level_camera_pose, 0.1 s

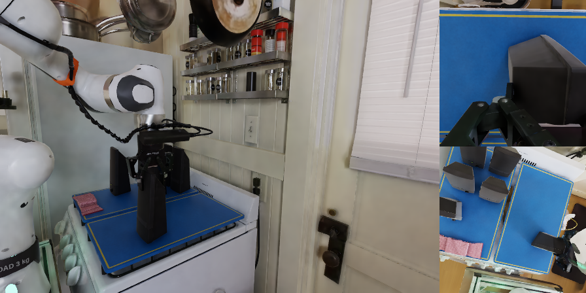R -202 242 664, 0 100 0, -77 0 -63, 60. Camera 444, 0 17 99, 100 -3 0
R450561416500600500423500437060

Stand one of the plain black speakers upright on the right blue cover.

R450561416500600501423500437026
